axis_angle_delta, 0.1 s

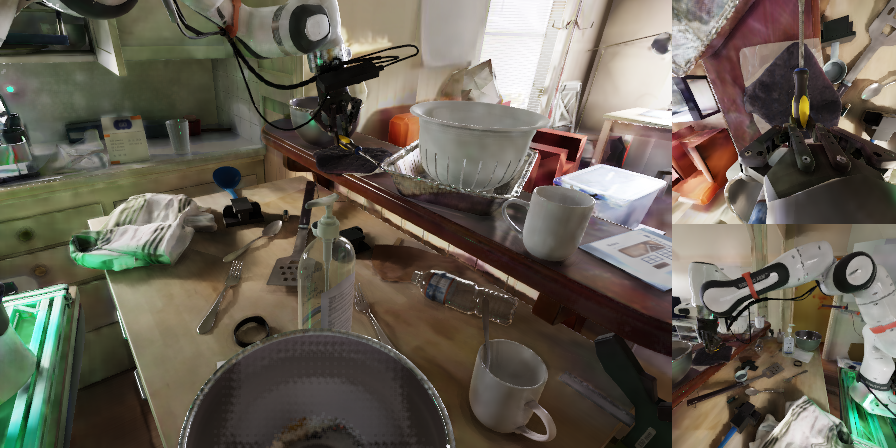R 730 274 216, 23 0 -97, -97 2 -23, 25. Camera 281 -595 477, 40 79 -46, 90 -44 3

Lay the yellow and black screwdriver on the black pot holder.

position: 1.1 0.4 0.0; rotation: -0.30 0.95 -0.09 1.1; gripper: 0.0
